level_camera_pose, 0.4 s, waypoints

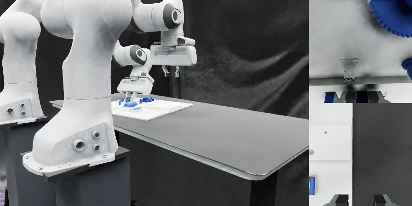R 69 67 1020, 0 100 0, 81 0 -58, 27. L -126 205 1263, -33 80 -50, 81 -4 -59, 11. Camera 235, 0 18 98, 100 0 0
R517517505500600500581500442027 L468551566467580450581496441011

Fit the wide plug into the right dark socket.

R517517505500600500581500441028 L468551565467583455581500441024
